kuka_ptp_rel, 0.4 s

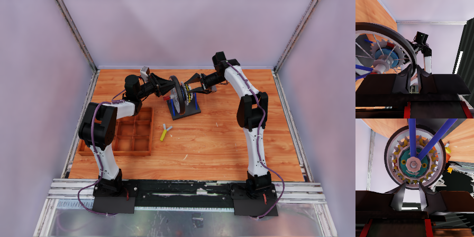R joints 15 138 128 -65 -58 85, 443 -19 184, -8 86 -50, -89 -29 -35, 41. L joints -13 108 59 49 44 -89, 434 58 221, 55 -83 0, 0 0 100, 17. Camera -181 8 936, 51 3 -86, 2 -100 -2

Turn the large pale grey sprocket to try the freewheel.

R: PTP_REL {A1 -0.08, A2 0.29, A3 0.51, A4 -0.44, A5 0.00, A6 -0.28}
R: GRIP(84.2)
L: PTP_REL {A1 0.00, A2 0.00, A3 0.00, A4 0.02, A5 0.05, A6 0.08}
L: GRIP(0.0)
